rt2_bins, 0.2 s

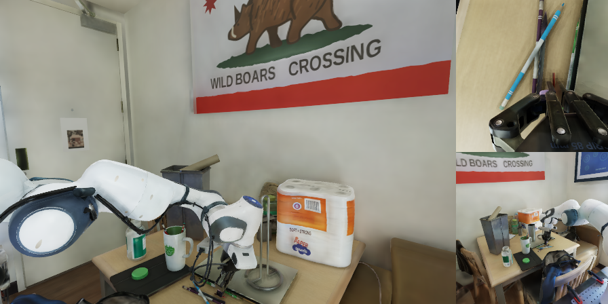R 724 -135 22, -10 32 -94, 97 26 -2, 10. Camera 218 -619 569, 75 65 -11, 66 -75 -2

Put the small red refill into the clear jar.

0 128 128 128 128 129 128 226
